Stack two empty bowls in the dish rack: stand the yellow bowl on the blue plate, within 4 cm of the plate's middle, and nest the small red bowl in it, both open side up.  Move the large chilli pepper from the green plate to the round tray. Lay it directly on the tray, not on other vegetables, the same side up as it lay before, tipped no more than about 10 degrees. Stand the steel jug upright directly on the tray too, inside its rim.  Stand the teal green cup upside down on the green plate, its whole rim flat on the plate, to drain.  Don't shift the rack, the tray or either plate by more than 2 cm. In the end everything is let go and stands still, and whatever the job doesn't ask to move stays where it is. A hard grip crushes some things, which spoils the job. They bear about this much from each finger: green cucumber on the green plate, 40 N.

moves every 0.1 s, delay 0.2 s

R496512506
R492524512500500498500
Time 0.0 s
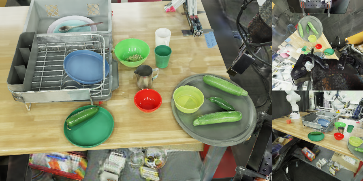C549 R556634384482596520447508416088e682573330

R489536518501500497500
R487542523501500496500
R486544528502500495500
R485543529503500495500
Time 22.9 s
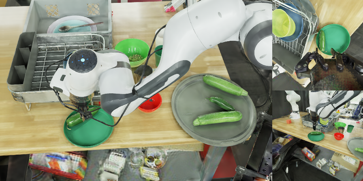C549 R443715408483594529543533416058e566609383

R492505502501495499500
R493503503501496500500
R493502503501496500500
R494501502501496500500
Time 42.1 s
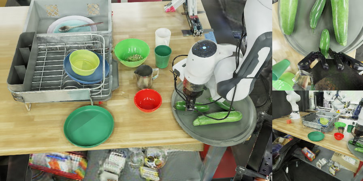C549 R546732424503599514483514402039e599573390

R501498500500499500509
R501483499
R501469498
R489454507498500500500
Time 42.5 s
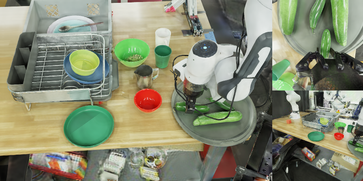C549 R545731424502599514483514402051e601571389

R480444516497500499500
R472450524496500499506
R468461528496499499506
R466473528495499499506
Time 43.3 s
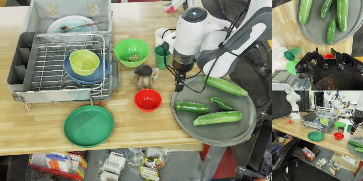C549 R533710436501599513483512402059e608567387

R466501519493500499507
R463503521493500500513
R461505522492499500513
R457504526492499500512
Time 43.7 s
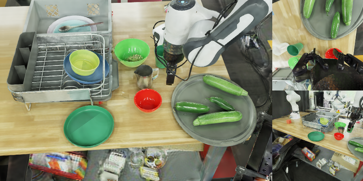C549 R525707443501599511483511402076e606570390

R464505520492500500500
R463509519492500500500
R464513517492500500500
R465514517492499500500
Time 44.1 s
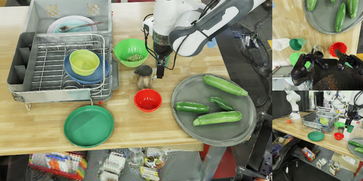C549 R517706450501600508483508402088e602574395

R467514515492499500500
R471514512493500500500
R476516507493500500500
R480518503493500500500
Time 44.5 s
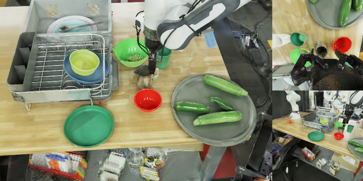C549 R510707457501600506483506402088e598580400

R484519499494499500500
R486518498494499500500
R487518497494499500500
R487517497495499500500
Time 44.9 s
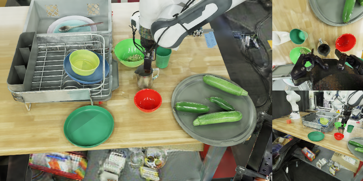C549 R508710459501600505483505402088e596584403

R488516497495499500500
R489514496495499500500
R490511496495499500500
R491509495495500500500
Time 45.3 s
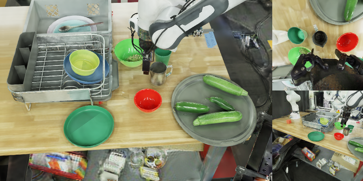C549 R506712459501600504483504402088e595586404

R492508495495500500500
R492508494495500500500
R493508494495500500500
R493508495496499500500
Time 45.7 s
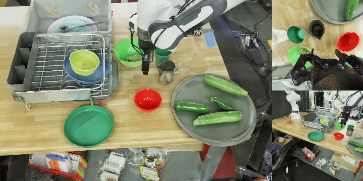C549 R506713460501600503483503402088e594587404

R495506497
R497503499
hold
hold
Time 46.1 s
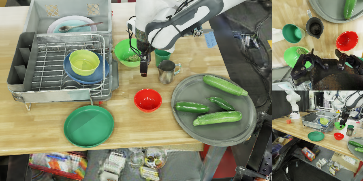C549 R504715458500600499484500401088e593589405

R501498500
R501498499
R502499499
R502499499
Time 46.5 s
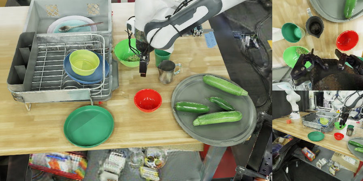C549 R504715458500600499484499401088e593589406

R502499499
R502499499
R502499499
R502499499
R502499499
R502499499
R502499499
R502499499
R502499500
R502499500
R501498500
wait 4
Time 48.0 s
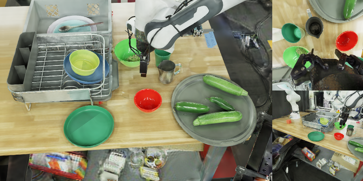C549 R504714458501600499484499401088e594588405

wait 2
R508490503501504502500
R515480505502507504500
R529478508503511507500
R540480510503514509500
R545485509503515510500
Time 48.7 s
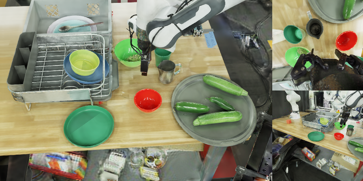C549 R508711460497600501478501402088e597584404

R547493507503515509500
R542499504502514509500
R535501502502512508500
R528502501502510507500
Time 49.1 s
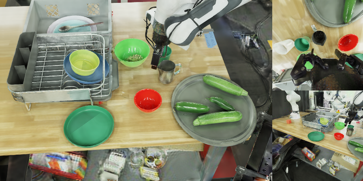C549 R519709463490599505466501406088e604578402

R521500501502508505500
R513502501501506504500
R507503501501505504500
R503505502501504503500
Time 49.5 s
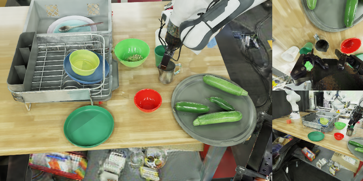C549 R527710463485599507459501409088e608575401

R502507503501504503500
R501507503501504503500
R501508504501503503500
R499508504500503503500
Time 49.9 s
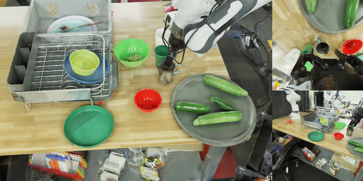C549 R529712463484598509456501410088e608574400

R497506503500502502500
R495504504
R494503504
R494503504
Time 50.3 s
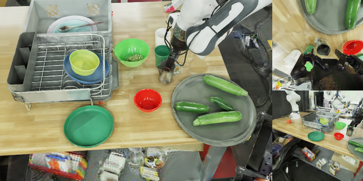C549 R530713463484598509455501411088e608574401

R494503504
R495504503
R495504503
R496503503
R496501503
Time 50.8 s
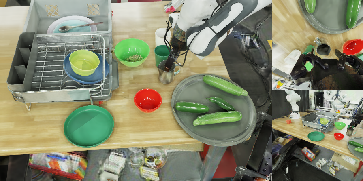C549 R530714464483598510454500411088e608575401

R497500502
R498499501
hold
hold
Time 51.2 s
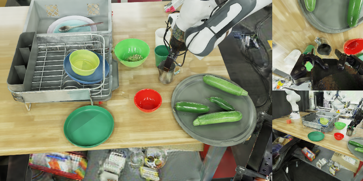C549 R529714465482598510454500411088e608575402

hold
hold
hold
hold
hold
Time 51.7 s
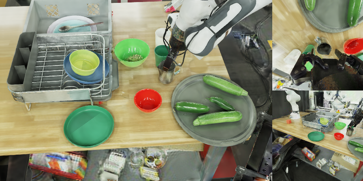C549 R529714464482598509454500411088e608576402

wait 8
R499505499500501500500
R498511499500502500500
R497517500500504500500
R495521501500505501500
R493523504501505501500
R491523506502504501500
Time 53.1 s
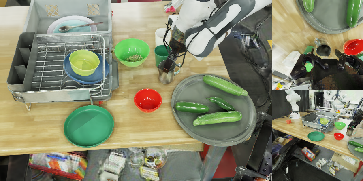C549 R529717463483598508452499412088e607577403

R491517507503503501500
R492511507503502501500
R493506507503501501500
R494502507
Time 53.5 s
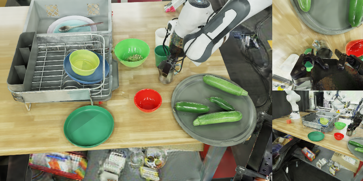C549 R529722463483598508450498414088e605579405

R495501507503500500460
R496502506503500500460
R496502504502500500460
R497503502502500500460
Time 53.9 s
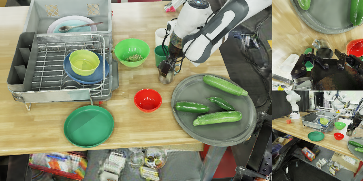C549 R528722464482598509449499414072e604580405

R500500501501500500460
R500500501501500500460
R501500500500500500460
hold
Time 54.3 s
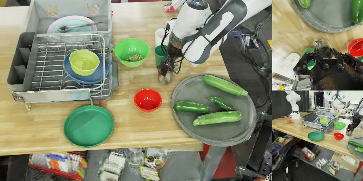C549 R527722465482598510449500414068e603580404

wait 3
R503493499
R504486497
R504471497
R505455497
R505458496
R508467494
R509479491
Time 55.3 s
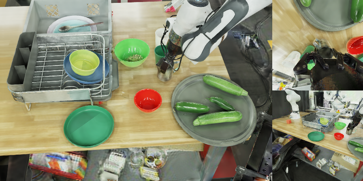C549 R526715466482598512449501414068e605578403

R510489490
R509493490
R508493491
R507492493
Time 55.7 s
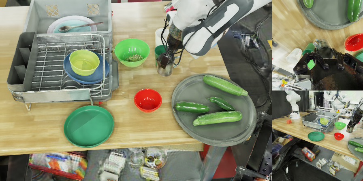C549 R527713465482598511449500414068e607575400

R505492495
R503495498
R501498499
hold
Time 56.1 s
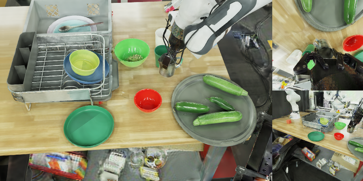C549 R528711464482598510449500414068e608574400

R499502501
R499502501
R498502502
R498502502
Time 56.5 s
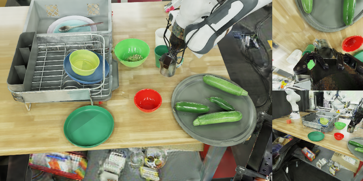C549 R529710463482598510449500414069e608573399

R498502502
R498502502
R498502502
R498502502
R498502502
R498502502
R498502502
R498501502
R498500502
R499500502
hold
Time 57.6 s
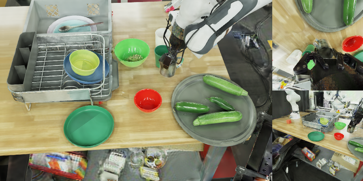C549 R528711464482598510449499414069e608574399

hold
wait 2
R505487494501496500490
R511474488501491500490
R521472477500487500490
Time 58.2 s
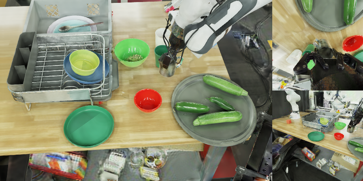C549 R528711464482598510450500413069e609573399

R532473466500484499490
R542479458500482498490
R538485463500486498490
R539493462501486498490
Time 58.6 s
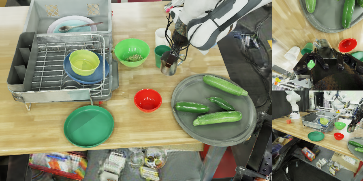C549 R531705459479598507463499407069e613570396

R539499462501485498490
R541503459501484499490
R534502467502488499490
R533508471503487499490
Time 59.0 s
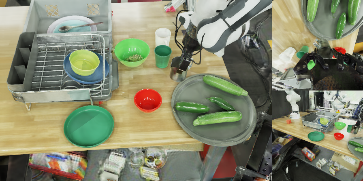C549 R540706449479598502478498403069e618565392

R531514473503486499490
R529518474503486499490
R524515479502488499490
R517516486502492500490
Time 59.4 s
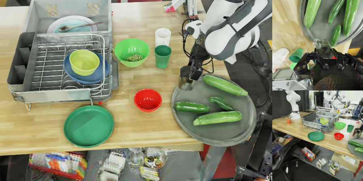C549 R547711441479598500492498400069e620564390

R509516492501496500490
R505517495
R503517497501498500490
R503513498
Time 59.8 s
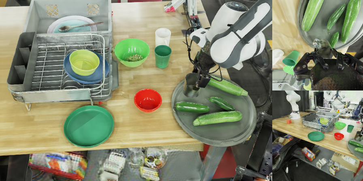C549 R551715438479598499497499400069e620565392

R502511498
R501509499
R500509499
R500508499
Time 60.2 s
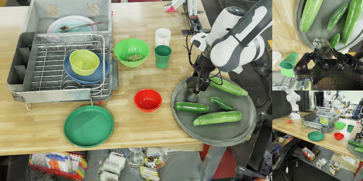C549 R551719438479598499498498400069e620567395

R500508499
R499508500
R499505500
R499503500
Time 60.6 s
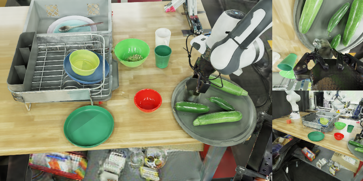C549 R552721437479598499499499400069e619568397

R499503500
R500503500
R500503500
R500503499
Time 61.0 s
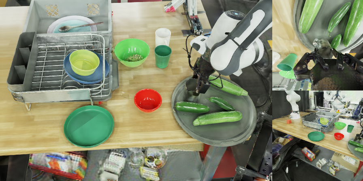C549 R552722438479598499499499400069e618568397

R500503499
R501503499
R501503499
R501503499
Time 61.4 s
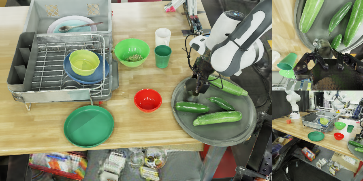C549 R551721438480598500500500400069e618568397

R501500499500501500520
R501498499500501500520
R501498499500501500520
R501498498500501500513
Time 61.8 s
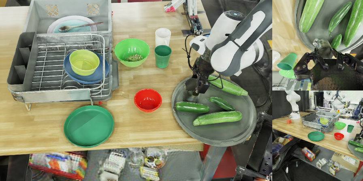C549 R551722438480598500500500400080e618568397

R503485498
R504472498
R494460491503499499500
R486450483506498498500
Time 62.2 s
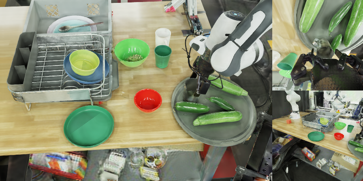C549 R550721438479598500500500400088e618567395

R477457473508497496492
R472467466509497495492
R474478465508497495494
R475488468508497495476
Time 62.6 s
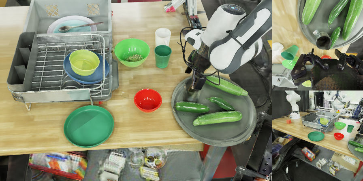C549 R541710435479598506503507400080e618564388

R475493473508498495476
R473495477509498496476
R468497478509498496467
R465501478509498496477
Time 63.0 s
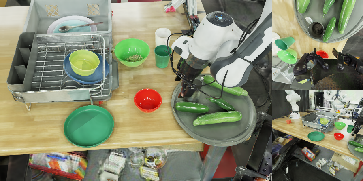C549 R530708424482597515509516402059e612563381

R465504480508498496482
R466508483507499496488
R469510487507499496500
R473511490506499497500
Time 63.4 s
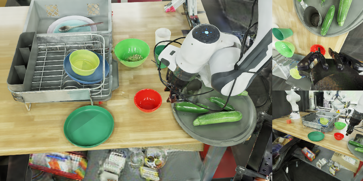C549 R521709417483596521512523403038e606565379

R478510493506500497500
R483508496505500497500
R488507499504500497500
R491507500503501498500
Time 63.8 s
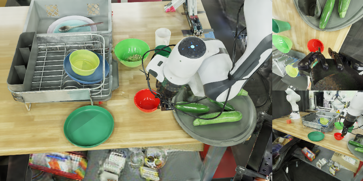C549 R513713413485596525515528405038e599568378

R494507501503501498500
R495507502503501498500
R495507501502501498500
R495507501
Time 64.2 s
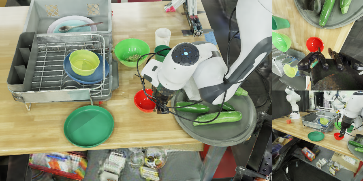C549 R511715413485595527516529406038e596570378

R496505501502501499500
R498502501
hold
hold
